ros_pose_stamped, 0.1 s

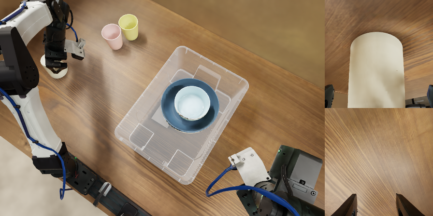R 257 -240 203, 22 -13 -97, 84 -48 25, 40. L 274 545 73, -35 30 -89, -67 -74 1, 94. Camera 155 -39 755, 25 19 -95, 55 -83 -2
right_pose: {position: {x: 0.2566, y: -0.2402, z: 0.2027}, orientation: {x: 0.859, y: 0.495, z: 0.062, w: 0.112}}
right_gripper: {position: 0.0398}
left_pose: {position: {x: 0.2741, y: 0.5447, z: 0.0734}, orientation: {x: -0.905, y: 0.352, z: 0.226, w: 0.080}}
left_gripper: {position: 0.0944}

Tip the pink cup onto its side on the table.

right_pose: {position: {x: 0.2567, y: -0.2403, z: 0.2029}, orientation: {x: 0.859, y: 0.495, z: 0.062, w: 0.112}}
right_gripper: {position: 0.0401}
left_pose: {position: {x: 0.3230, y: 0.5295, z: 0.1113}, orientation: {x: -0.942, y: 0.334, z: 0.015, w: 0.028}}
left_gripper: {position: 0.0945}
